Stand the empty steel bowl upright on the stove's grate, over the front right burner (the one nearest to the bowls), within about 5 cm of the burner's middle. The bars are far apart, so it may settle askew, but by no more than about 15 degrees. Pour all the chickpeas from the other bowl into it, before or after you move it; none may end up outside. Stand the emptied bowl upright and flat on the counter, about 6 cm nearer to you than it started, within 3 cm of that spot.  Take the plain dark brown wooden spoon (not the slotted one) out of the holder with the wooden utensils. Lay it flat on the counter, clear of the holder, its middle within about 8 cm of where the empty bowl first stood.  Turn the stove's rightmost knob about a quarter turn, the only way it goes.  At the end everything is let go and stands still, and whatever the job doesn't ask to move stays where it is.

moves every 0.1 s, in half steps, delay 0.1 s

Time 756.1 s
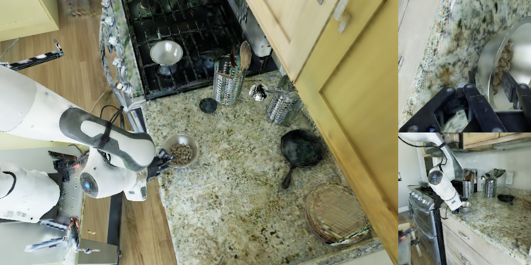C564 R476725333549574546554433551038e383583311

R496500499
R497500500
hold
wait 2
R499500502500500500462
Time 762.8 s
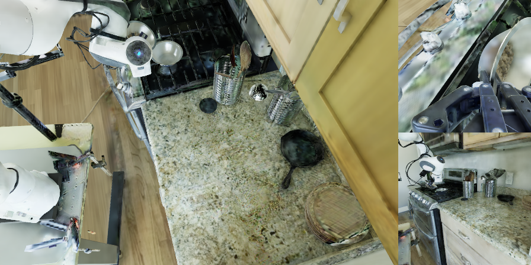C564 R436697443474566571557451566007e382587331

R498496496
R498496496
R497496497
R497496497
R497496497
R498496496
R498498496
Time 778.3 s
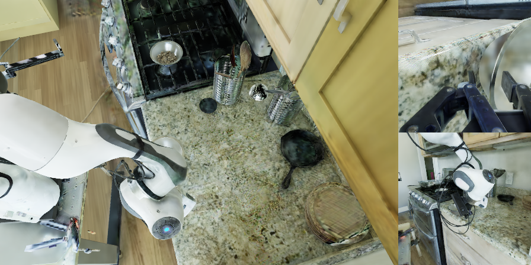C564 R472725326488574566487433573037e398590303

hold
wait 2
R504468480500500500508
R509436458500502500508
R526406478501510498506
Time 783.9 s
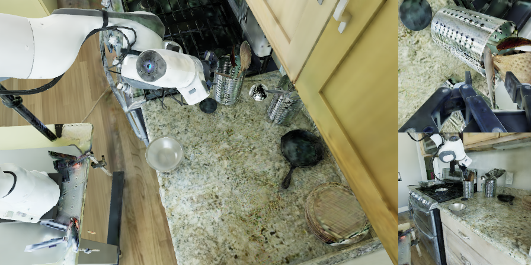C564 R516676390546573550528434570045e387586321

R531516526
R529514524
R528516523
R526516525
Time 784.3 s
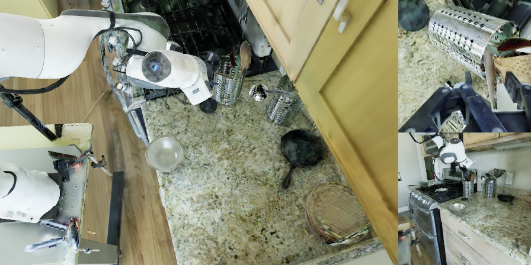C564 R518678392546573550528434570045e390588322

R526516525
R526516525
R522512521
R520508517
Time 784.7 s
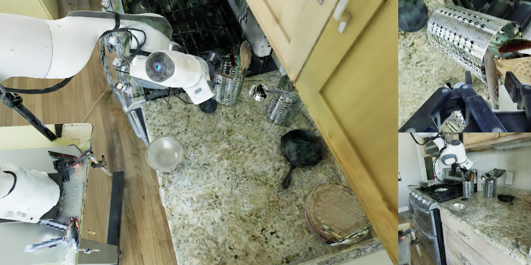C564 R519680394546573550528434570045e392589323

R517504514
R515500513501496496500
R515500513501496496500
R515500513
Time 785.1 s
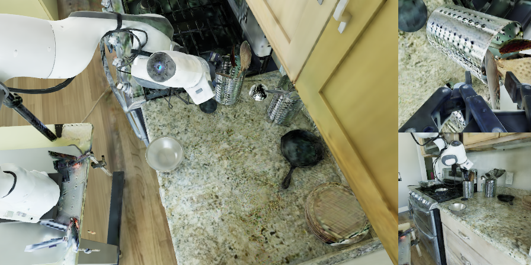C564 R520680394546573550528434570045e393590324

R512502510
R509504508
R506502502
hold
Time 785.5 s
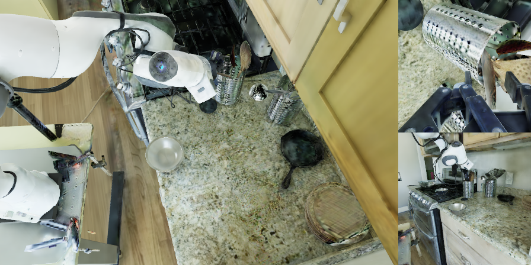C564 R521681396546572551526434570045e394591324

hold
R500496497
hold
hold
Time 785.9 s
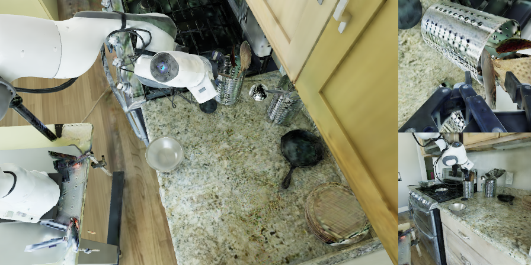C564 R522681396547572551526433570045e395591324

hold
R496500499
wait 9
R496500499502500501460
R496500499502500501460
R496500499502500501460
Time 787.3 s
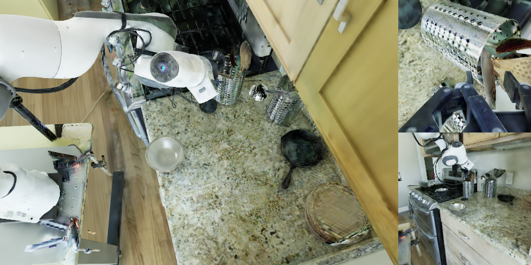C564 R522681396547572552526433570037e395591324

R496500499500500500467
R496498499500500500477
R497498500500500500486
R496482492500500500493
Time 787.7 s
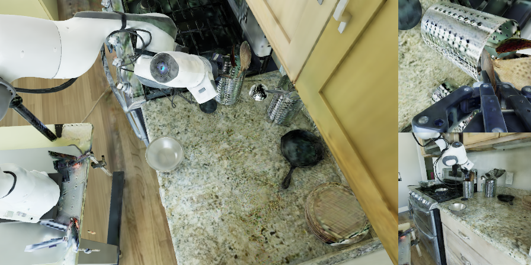C564 R522681396546572552526433569006e395591324

R494466485500500500493
R493448474500500500493
R490434465
R486426457
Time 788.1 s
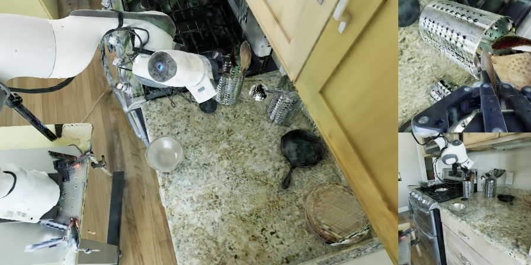C564 R522677394547571552525432569006e393589323

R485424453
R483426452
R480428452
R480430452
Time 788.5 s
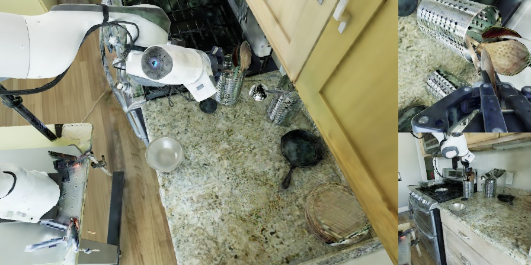C564 R521665389548570553524432569006e387586319

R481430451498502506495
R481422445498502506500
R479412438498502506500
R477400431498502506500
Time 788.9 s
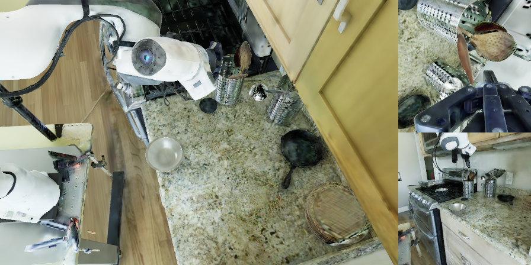C564 R519653382547570553524432569000e380582315

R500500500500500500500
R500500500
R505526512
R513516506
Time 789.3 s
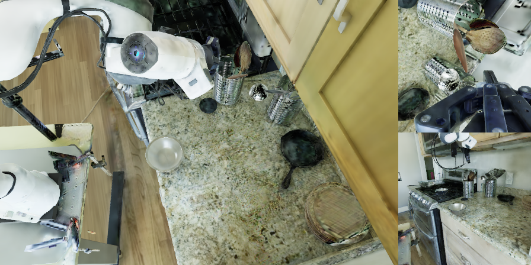C564 R516646378546570554523431569000e375581313

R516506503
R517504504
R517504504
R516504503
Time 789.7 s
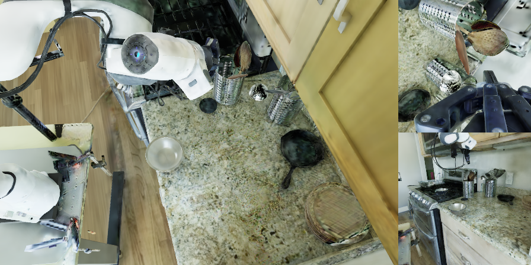C564 R516647379546570554523431569000e375581313

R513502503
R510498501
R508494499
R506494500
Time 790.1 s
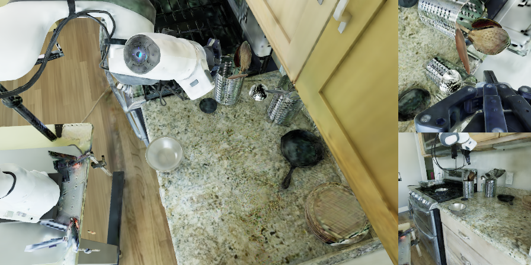C564 R517648379547570553523431569000e376581313

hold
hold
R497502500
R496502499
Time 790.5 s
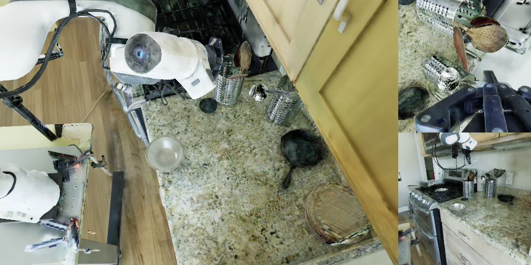C564 R518647379548570554523431569000e377581313

R508526499498486493540
R523550501496472486540
R536572501495460478540
R546582502495454475534
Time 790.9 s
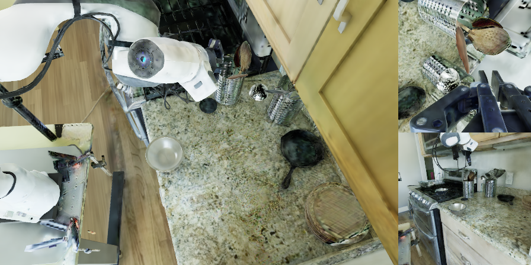C564 R519651379547569555516432572016e379582314

R550584506496450473525
R555580509498450472516
R544552510500464479507
R545548524503470481500
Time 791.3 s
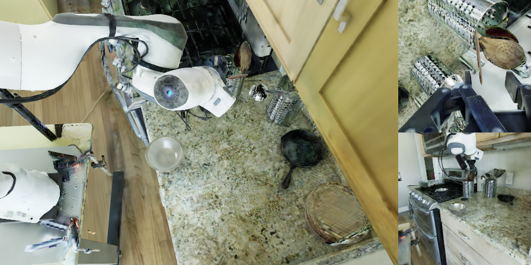C564 R525665379541567562491435576046e389586316

R542546540503474484500
R530530539506480487500
R532532543505486491500
R529528543508490494500
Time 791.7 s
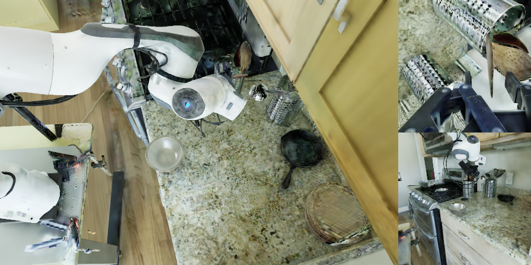C564 R530673382538566565479438575046e397591318

R529524543507494495500
R523514532507496495500
R522512529507498495500
R521508525507498495500
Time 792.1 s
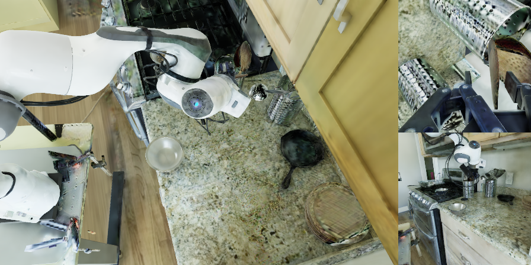C564 R533678387537565566476437574046e402595320

R519508524507500495500
R519506521505500497500
R517506520505500497500
R517506520504502495500
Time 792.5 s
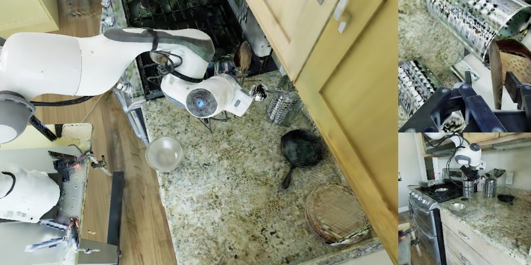C564 R534680390536565567476437574046e405597321

R515506520504502495500
R515506520504502495500
R513502516504502495500
R512498510504502495500
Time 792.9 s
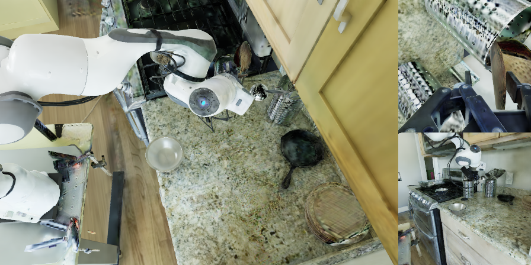C564 R535682392535565568475437573046e407599322

R510494506504502495500
R509492505504502495500
R507492504504502495500
R506492502504502495500
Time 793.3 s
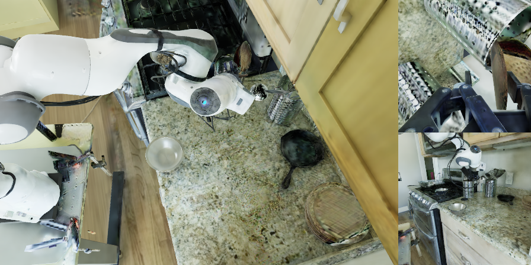C564 R536682393536564568475437573046e407599323

R505494504
R504496501
R501498498
hold
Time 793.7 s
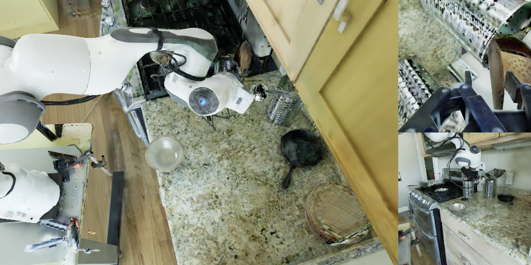C564 R537682394537563568475436573046e407599323

hold
hold
hold
hold
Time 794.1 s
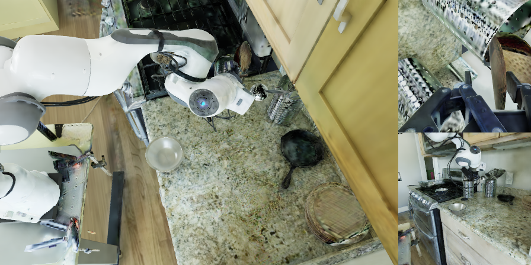C564 R537681393538563568474436572046e407599322

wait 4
R493498502
R489496504
R482494506500500503500
R479492506
R479492503
R479492500
R481492497
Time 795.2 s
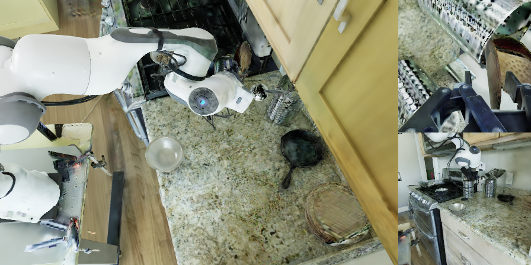C564 R536681395537562569474436572046e407599322

R483492496
R483492496
R483492496
R483494496
R487494497
R491498498
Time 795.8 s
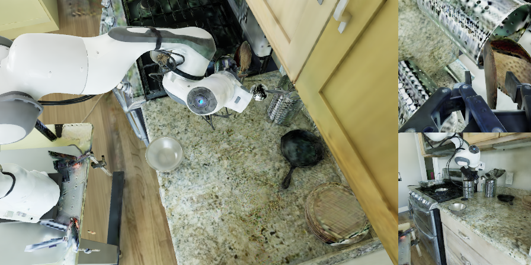C564 R535681394537562569474436572046e406598322

R496500499
hold
R503504500
R504502498
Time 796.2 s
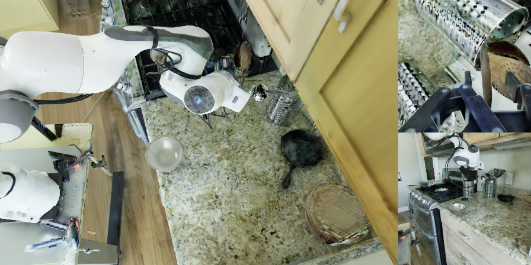C564 R533680394537563569475435572046e405597322

R506502500
R506502500
R504502501
R504500501
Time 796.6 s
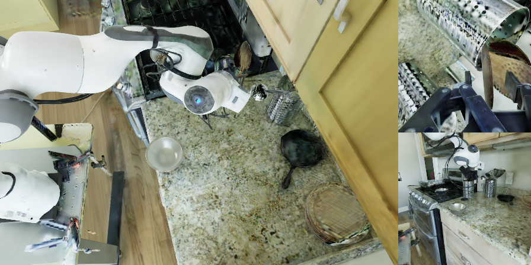C564 R534680394537563568475436572046e405597322

R504500501
R504500501
R504500501
R503500503
R503500503
R503500503
R504500501
R504500501
R504500501
R504502501
R504502501
R503504500
R502504501
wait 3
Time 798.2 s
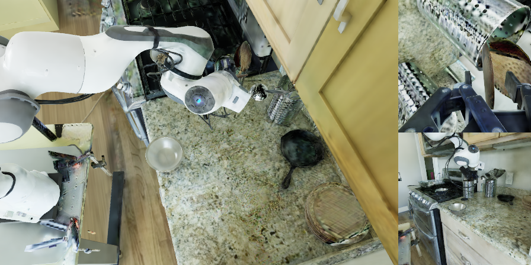C564 R534681394537563568475436572046e405598322

hold
R500498500502498501460
R500498500502498501460
R500498500502498501460
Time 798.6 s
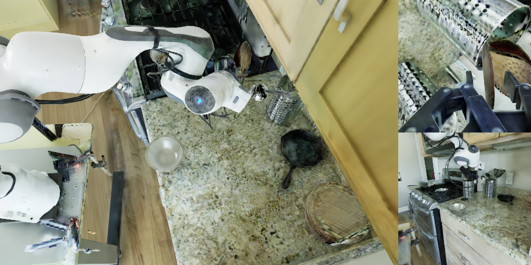C564 R534680394537563569475436572038e406598322

R498500499502498501467
R497500500502498501476
R497500500502498501486
R498482493502498501493
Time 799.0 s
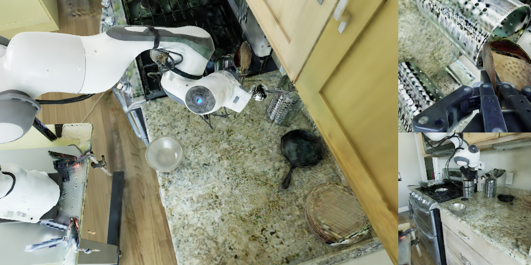C564 R534680394537563569475436572006e406598322

R499466486502498501493
R499446476500500500493
R497430466
R491418461499504502493
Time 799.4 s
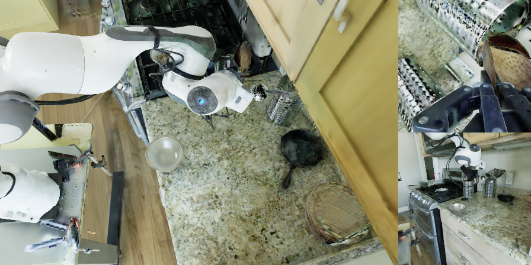C564 R536677393537562569475435572006e405597322

R483412457499506502493
R475410455499510502493
R468414455499514502493
R456418453499518502493
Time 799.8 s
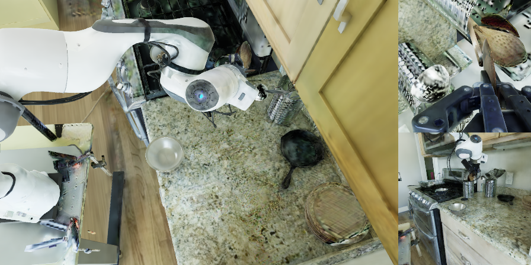C564 R538665388540562568478435573006e401594320

R450420450497522503493
R443414447496530502493
R438408446496538502493
R433400446496544499493
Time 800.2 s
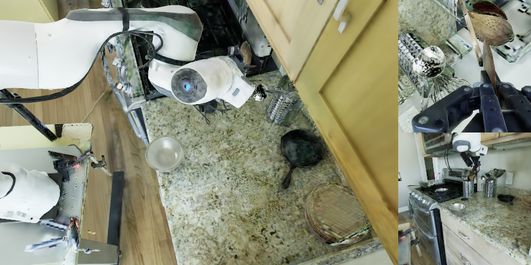C564 R535653381547562563487434574006e393588317

R427392447496548499493
R425386443497548500493
R425380440498548499493
R439416451498534499493
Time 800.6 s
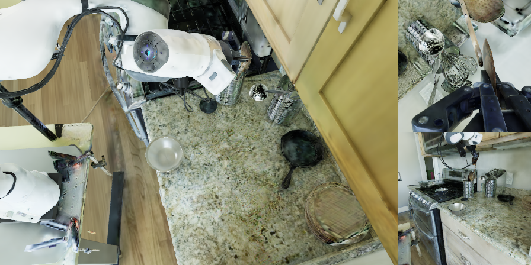C564 R530636375559563550504435576006e381583315

R452454467500520497493
R467488480501510498493
R479504488500506497493
R484506492
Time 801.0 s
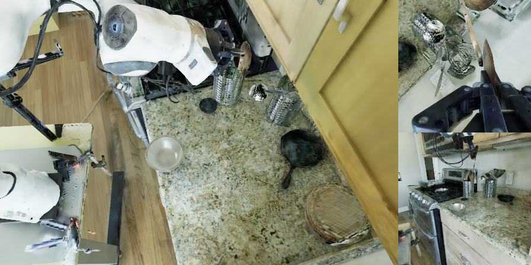C564 R525628371563563544513435575006e373580312

R484500494
R484496497
R486494498
R490492497
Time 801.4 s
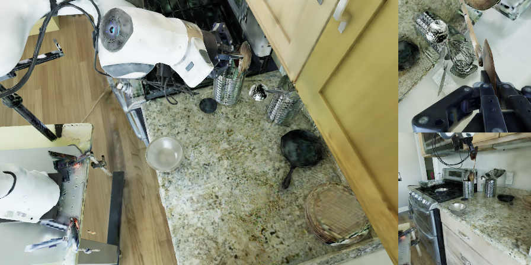C564 R524629370565563543513435575006e372580311

R495496496
hold
hold
R503502503
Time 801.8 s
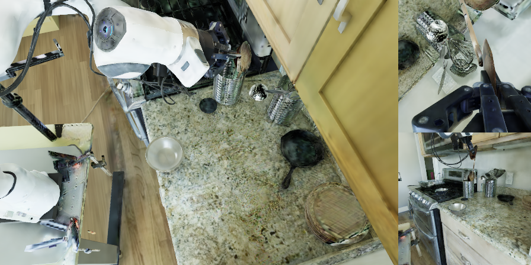C564 R523628370565562543513435575006e370579311

R505502504
R505502504
R506502502
R506502502
R506502502
R506502502
R504500501
R504500501
R504498501
R504498501
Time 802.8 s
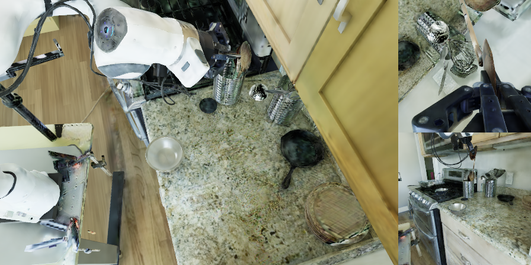C564 R523628370565563543513435575006e370579311

R504496501
R504496501
R492506475505508504493
R478516448508514509493
R466526425511522512493
R461524431509518511493
R448524425511520512493
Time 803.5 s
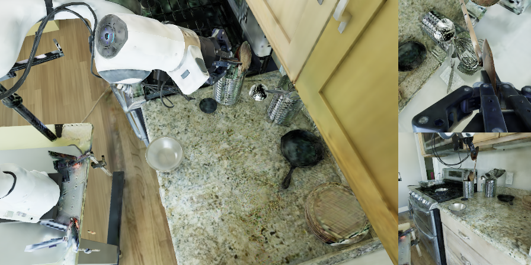C564 R523630364566564540520434572006e370579310

R441524421513522513493
R435530412514524514493
R441524427511520512493
R440528426513520513493
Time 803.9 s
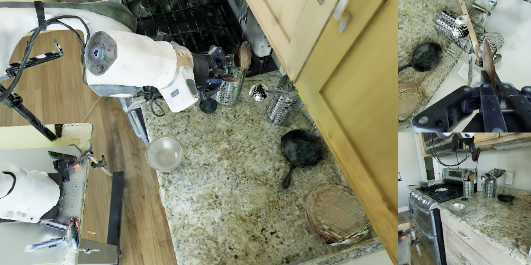C564 R520634354566565537531432566006e365579307

R438530425514522514493
R436536415516524516493
R443530431513518513493
R441532430513520513493
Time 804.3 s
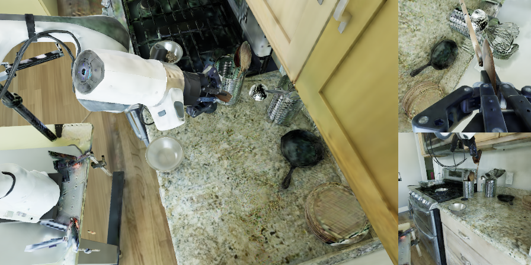C564 R516638343566567533541430559006e360578305

R438534430514520514493
R435540422517524517493
R442532436514518514493
R440534434516520516493
